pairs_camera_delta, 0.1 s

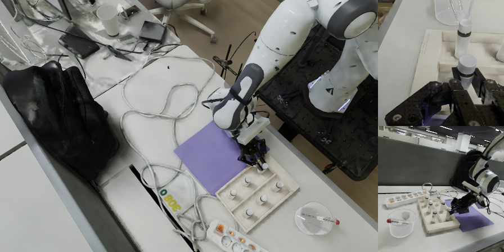R 284 154 1015, 57 81 15, -75 59 -30, 23. Camera 1041, 1 -44 -90

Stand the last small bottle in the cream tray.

position x=-3 y=+4 z=+1 rotation rx=-0.5 ry=+1.1 rz=+0.0 grip=-23
